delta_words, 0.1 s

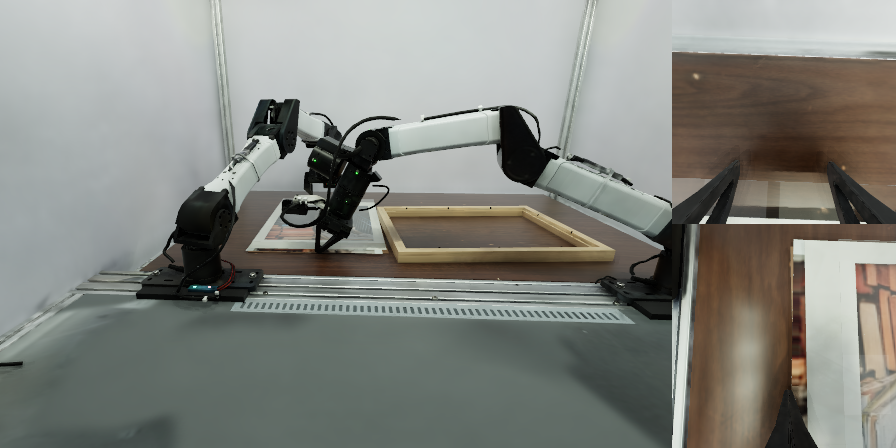R -34 285 707, -44 89 6, 4 -5 100, 0. L -36 280 1177, 1 84 54, 100 0 -2, 88. Camera 303, 0 31 95, 100 0 0

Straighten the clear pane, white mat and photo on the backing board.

R up 8 near 2 tipnear 1 tipleft 1 L right 1 up 3 away 1 tipaway 1 open 1
